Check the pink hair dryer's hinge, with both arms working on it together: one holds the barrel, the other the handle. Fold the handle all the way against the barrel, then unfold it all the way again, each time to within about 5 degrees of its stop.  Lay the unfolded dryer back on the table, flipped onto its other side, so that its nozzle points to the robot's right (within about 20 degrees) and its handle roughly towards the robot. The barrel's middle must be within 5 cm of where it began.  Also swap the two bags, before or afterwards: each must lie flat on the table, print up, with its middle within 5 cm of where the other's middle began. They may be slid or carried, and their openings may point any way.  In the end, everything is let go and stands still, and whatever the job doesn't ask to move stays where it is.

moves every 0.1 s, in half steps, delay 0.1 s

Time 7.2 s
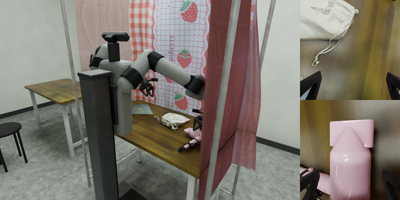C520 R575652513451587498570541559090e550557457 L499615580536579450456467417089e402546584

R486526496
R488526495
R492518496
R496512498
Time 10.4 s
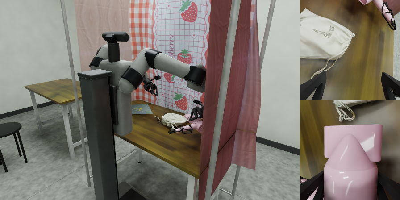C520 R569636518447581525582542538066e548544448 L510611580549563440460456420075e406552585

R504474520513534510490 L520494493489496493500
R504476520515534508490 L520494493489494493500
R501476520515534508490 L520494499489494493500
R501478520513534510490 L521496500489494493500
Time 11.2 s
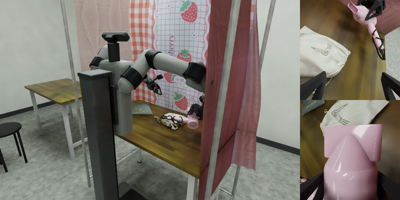C520 R568630527460566564586550502066e545540442 L518607579559548435461447425075e409558585

R498478520516534510490 L520496499488494495500
R498478520515534508490 L521496498488494495500
R498476523515534508490 L521496498489494493500
R501474523515534508490 L521494498489494493500
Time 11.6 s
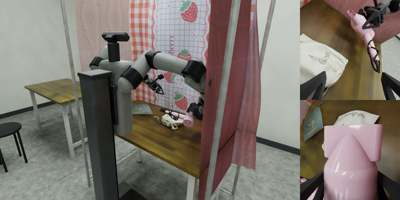C520 R567627530474557578581557485066e543538439 L523606579563540434461443428075e411561585

R501476523516532510490 L520494499489494496500
R500476521516532510490 L521496500489494496500
R500476521515534508490 L521496498488494495500
R498476523515534508490 L520496496488492495500
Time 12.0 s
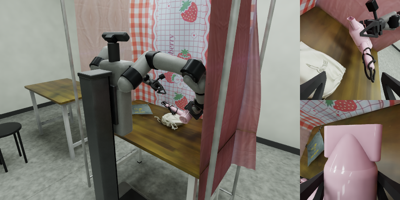C520 R566624534491548587571564472066e542537437 L527604579567532433461439431075e413564585

R501476523516532507490 L520496496490492495500
R503480516511520504490 L513498500495496497500
R502482514510518505490 L511500501495498497500
R503480516512524505490 L514498501492496496500
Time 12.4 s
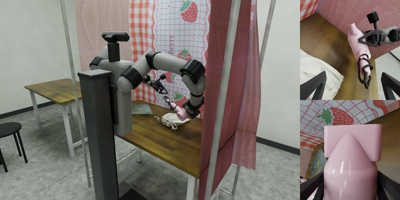C520 R566622537506542591561570464066e541538436 L530603578570527434461437433075e415567584

R500478518511522504490 L513496497490496495500
R497482515511518504490 L512496495492496496500
R501482517511518504490 L510498499493496498500
R498482520511518504490 L511498501493496498500
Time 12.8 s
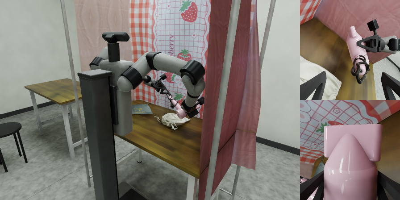C520 R566620538519538591553574458066e541539436 L533602578572521434461434436075e416569584

R497482518511514504490 L510500499495496497500
R497482515510512502490 L509500498
R500484513508514504490 L507500499496498498500
R497482515508512504490 L508498501494498500500
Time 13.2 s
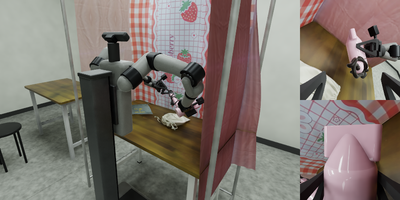C520 R566619540528535589545577456066e542541437 L534601578574517435460433437075e417571583

R499482517510512502490 L508498501493496498500
R500482516510512502490 L509498498493498498500
R499486514508508501490 L506502498
R498486513508508501490 L504500499497498500500
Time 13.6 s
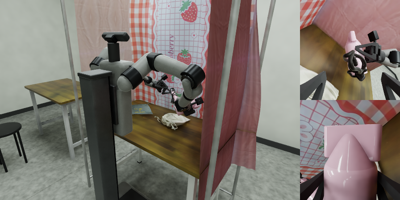C520 R566618541535532588539580455066e542543437 L536601578575514435460431439075e418572583

R500484513507512502490 L506500498496496498500
R497482515508512504490 L509498498496496498500
R497480515510512502490 L509498498496498498500
R499482514510512502490 L509498498496498498500
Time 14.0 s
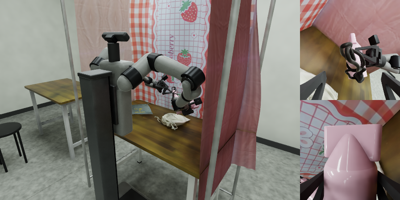C520 R566617542542531585533582454066e543545438 L537600578576512436460431440075e418573583

R499486514508508501490 L506500500
R499486511506502498490
R501488507
R504486507
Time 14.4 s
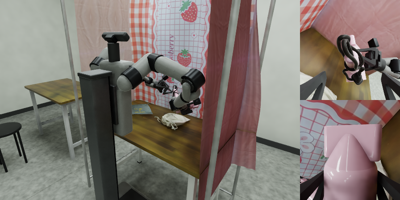C520 R565617543546530584530584454066e543547439 L538600578576510436460430441075e419574583

R504484507
R504484507
R502486509
R502488506
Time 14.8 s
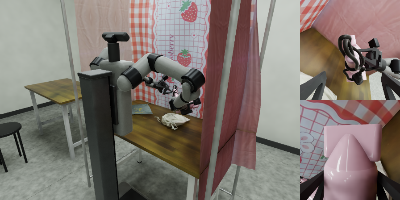C520 R565617543546529584530584454066e543547439 L538600578577510437460430441075e419574583

R502492506
R503492503
R503494503
hold
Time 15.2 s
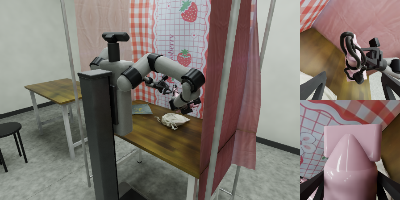C520 R565616544546528584531584455066e543547439 L538600578577510437460430441075e419574583

hold
R500496503503508503490 L504498499496500498500
R500494506504514505490 L507496499495498497500
R492500509504514507490 L509496498495498497500
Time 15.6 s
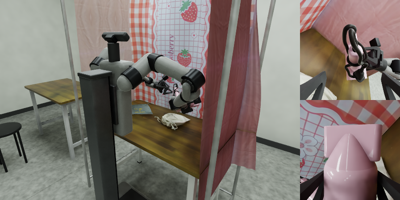C520 R566614544549526583530585456066e543548439 L539600578577509437460429441075e419574582

R491506505504514507490 L509496498
R494508502504514507490 L508494501497498497500
R493506504502512509490 L508494501496498495500
R493506504502512509490 L508496501495498497500
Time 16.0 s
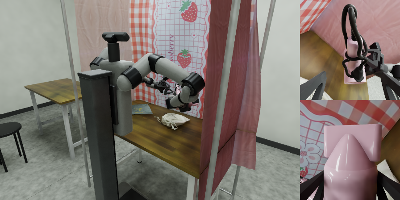C520 R566613546556524579523587457066e544553442 L540599578578506438460428443075e420576582

R494504505502514506490 L509496498495498497500
R493506504502514506490 L510494499495498497500
R491504505504512507490 L508496501
R491508502501510507490 L508496501497498497500
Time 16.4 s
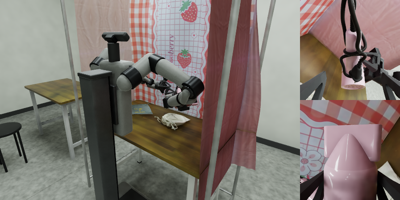C520 R566612547563523574517589458066e545557444 L542599578579502439459427445075e421577581

R493508504501510507490 L508494501496496495500
R494506502501506504490 L507496499
R493508501 L503500497
R496508498 L502496499
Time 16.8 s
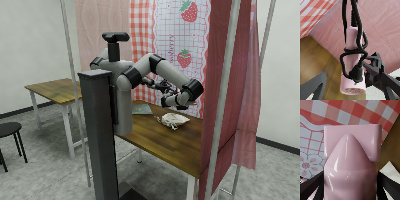C520 R565611548566523571512591459066e545560446 L543599578580500440459426446075e422578581

R496508498
R497508497
R497508497
R497508497
R497506497
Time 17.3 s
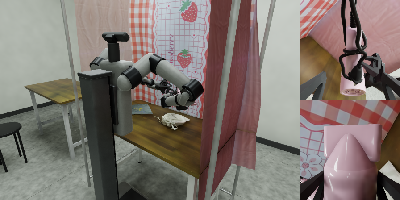C520 R565612548566523571512591459066e545560446 L543598578580500440459426446075e422578581

R497506497
hold
hold
hold
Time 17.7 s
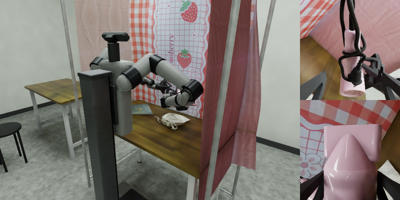C520 R565612548566524571512590459066e545560446 L543598578580500440459426446076e422578581

hold
L510500494
L521500488
L522502486
L521502488498502501500
L522506486
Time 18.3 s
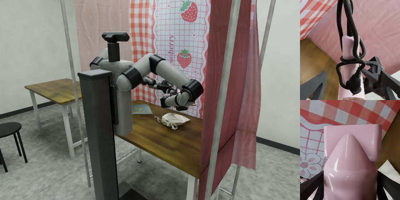C520 R564612548566524571512590459066e545560446 L547597576580498440459426447076e425579580

L527506482
L527506480501504502500
L521506482
L521504482
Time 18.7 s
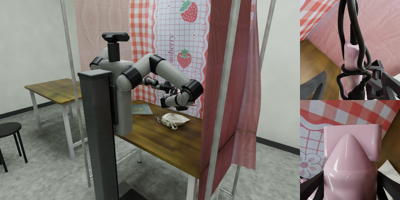C520 R564612548566524571512590459066e545560446 L552598574580498440458426447076e429580580

L523506481
L523506481
L517504483
L512504487
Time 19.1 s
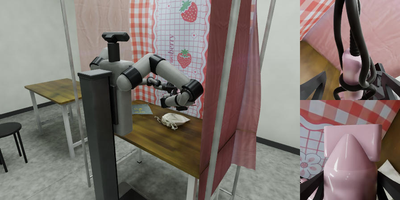C520 R564612548566524571512590459066e545560446 L556597571580498440458426447076e433581579

L505508493501502504460
L502508496501502504460
L500508497501502502460
L500506497501502502460
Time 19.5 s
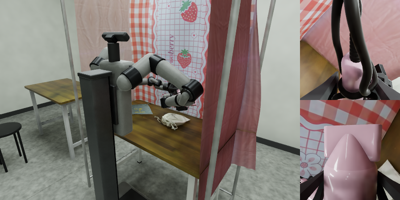C520 R565613548566524571511590459066e545560446 L557597570579498439458426447038e434581578

L499506498501500502466
L499506498501500502466
L497506497501502502466
R504494505496494495490 L500504497503504503490
R508490506492488491490 L500506497502504506490
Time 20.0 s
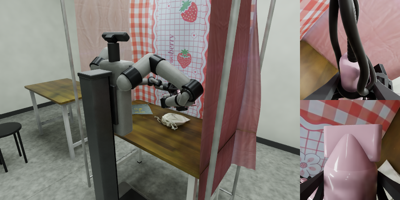C520 R565613547566525571512590458066e545560446 L557598570579499439458426447035e435580579

R513480512490478485490 L505500496504506505490
R516476513488474479490 L505498493505510506490
R517474514486474478490 L505498493505512506490
R517474514488474479490 L505498496504510507490
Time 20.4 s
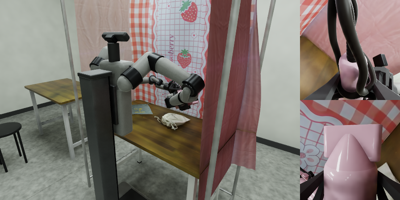C520 R567611549557525578527584453066e545553444 L558598569576504435459426447035e437578579

R516474516488474479490 L503500495504510507490
R514472517488474476490 L505498493505510506490
R514470520488474476490 L505496496505510506490
R514472520488474479490 L505498496505510506490
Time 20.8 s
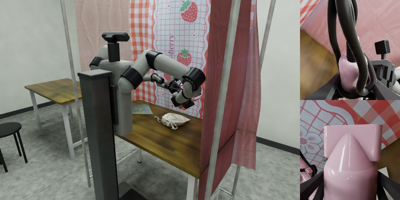C520 R568608552545526585547574452066e545546443 L558599568571510430459426447035e441574580

R512470521488474479490 L506498498505510506490
R512472521489474478490 L505498496505510506490
R509476516496484485490 L503496497504506505490
R507478515497486487490 L502496499504504505490
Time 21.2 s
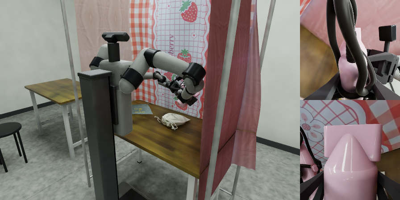C520 R570605555533530590564562456066e545541443 L559599568566515427458426447035e446569580

R506480516493482485490 L502500499502506506490
R509478516493482485490e499478508 L504500499504506505490
R509476516494484487490 L503496500503506503490
R504480517495486488490 L500500500502506506490
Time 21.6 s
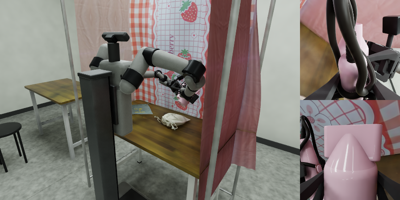C520 R570603557525533591574554460066e544538444 L560598567563518424458426447035e448567580

R504484515495486488490 L500502500502504506490
R504482515497488490490 L500500503503502503490
R506482513497490490490 L500498503503504503490
R505486512495490491490 L500502503503504503490
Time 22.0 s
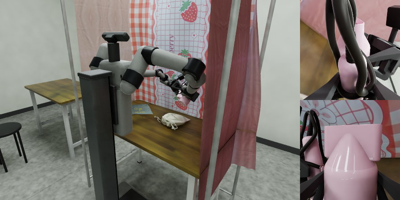C520 R570601559519536591581547465066e544536445 L560598566560521423458426447035e451565579

R505484512498490491490 L500500503501502504490
R505484512498492491490 L500500503501502504490
R505486512496492493490 L500500503503504503490
R506486510496492493490
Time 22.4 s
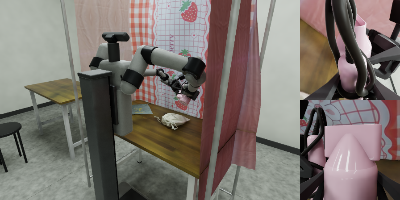C520 R569600561514538591586542469066e545536446 L560599566558523422458426448035e452563579

R505486512499492493490 L500500503503502503490
R503486510498492491490 L500502503
R502486512496492493490 L500502503501502504490
R505486512496492493490 L501500502503504503490
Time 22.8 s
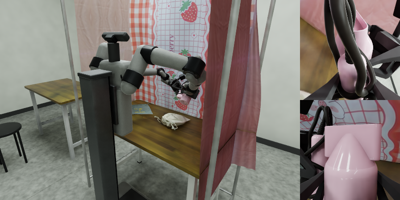C520 R569600562511540591589537473066e545535446 L560599566556524421458426448034e454562578

R505486512496492493490 L501500502504504505490
R503484510498490491490
R502488509500494494490
R501490507
